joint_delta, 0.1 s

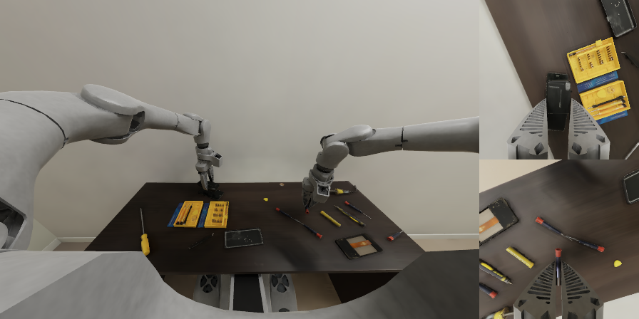R joints 23 -70 -127 -110 -23 26 61, 216 -308 67, 13 -4 -99, 33 94 1, 9. L joints -15 25 126 -60 -27 7 -68, 357 202 79, -1 1 -100, -94 35 1, 57. Base. Camera -239 23 592, 86 0 -50, 0 -100 0

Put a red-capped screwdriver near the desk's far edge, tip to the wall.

R500500500500500500500494 L496498498500497498501489 B500500500
